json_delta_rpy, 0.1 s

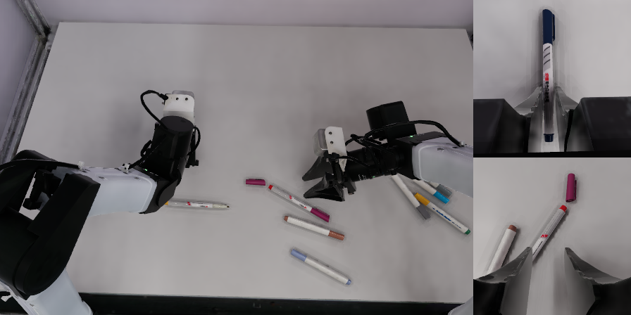R 294 -96 62, -5 89 -44, 100 5 -1, 32. L 405 168 27, 85 -3 -53, -5 -100 -2, 9. Camera -21 40 780, 46 1 -89, 3 -100 0

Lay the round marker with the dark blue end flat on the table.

{"left": {"position": {"x": -0.3, "y": -0.2, "z": -0.3}, "grip": 0.00}}
